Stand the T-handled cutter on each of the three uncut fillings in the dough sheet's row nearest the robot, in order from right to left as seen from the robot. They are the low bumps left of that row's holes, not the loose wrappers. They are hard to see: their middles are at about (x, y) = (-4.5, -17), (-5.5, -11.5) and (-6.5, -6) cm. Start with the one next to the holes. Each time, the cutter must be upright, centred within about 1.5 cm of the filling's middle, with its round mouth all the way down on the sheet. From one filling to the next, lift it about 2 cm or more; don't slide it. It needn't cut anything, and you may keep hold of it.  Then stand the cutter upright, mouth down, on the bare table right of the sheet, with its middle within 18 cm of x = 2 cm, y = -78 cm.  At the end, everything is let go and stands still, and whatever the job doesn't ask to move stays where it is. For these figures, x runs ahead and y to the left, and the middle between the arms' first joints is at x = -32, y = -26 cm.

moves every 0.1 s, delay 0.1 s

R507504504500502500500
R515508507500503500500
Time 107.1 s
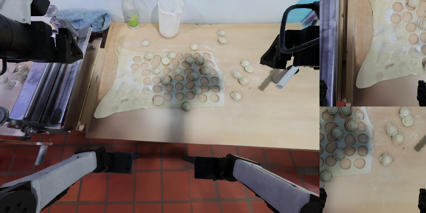C570 R573565304503589545600500493094 L435563311503588547600499496094

R528515514499506501500
R538520520499508501500
R547524527499511501500
R551526530500513501500
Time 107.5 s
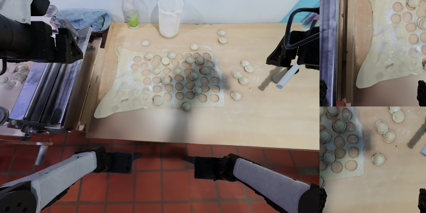C570 R584571308507591541598501482094 L435563311503588547600499496094

R554526532500515501500
R556526533500518501500
R558525533501520501500
R561519534502522499500
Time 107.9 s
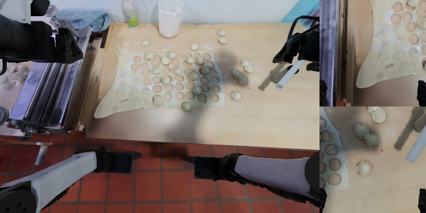C570 R600583317509594534594503467094 L435563311503588547600499496094

R564515533502524498500
R564515532502524497500
R563520530501524498500
R561525527500523498500
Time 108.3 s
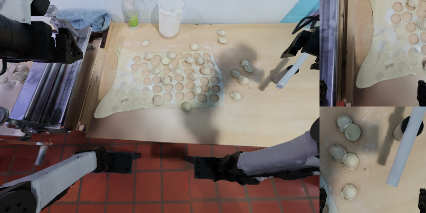C570 R618592326515594530585503447094 L435563311503588547600499496094

R557527525500521498500
R553528522500519498500
R544525518500515498500
R538522515501512498500
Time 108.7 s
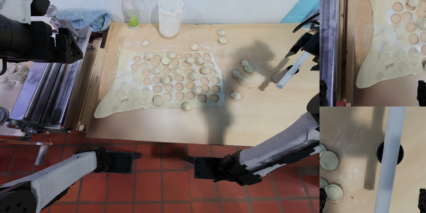C570 R633603334519595525575502434094 L435563311503588547600499496094

R528515510501509498500
R523510508501506497500
R516503505501504497500
R513500504501503497500
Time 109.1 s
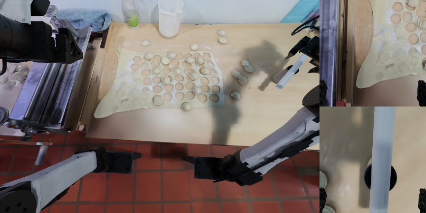C570 R639609336520595524571502430094 L435563311503588547600499496094

R510498502501503498500
R510498502501503498500
R509499502500503498500
R509500501500503498500
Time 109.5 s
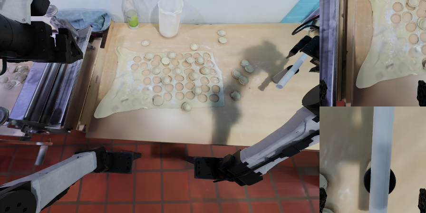C570 R640608337521595525571502430094 L435563311503588547600499496094

R507501500
R504502498
R502500499
hold
